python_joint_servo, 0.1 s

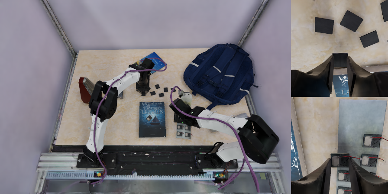R joints 46 78 38 -23 25 44, 229 -135 43, 57 2 -82, -5 -100 -6, 28. L joints -32 126 102 -49 -7 -27, 399 68 44, 30 -4 -95, -7 -100 2, 22. Camera -156 21 970, 49 3 -87, 1 -100 -3
right.servo_j([0.806, 1.366, 0.671, -0.394, 0.430, 0.773])
right.gripper.move(0.028)
left.servo_j([-0.555, 2.195, 1.777, -0.856, -0.127, -0.463])
left.gripper.move(0.022)

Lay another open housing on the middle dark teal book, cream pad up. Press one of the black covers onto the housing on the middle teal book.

right.gripper.move(0.017)
left.servo_j([-0.677, 1.935, 1.497, -0.747, -0.092, -0.289])
left.gripper.move(0.011)
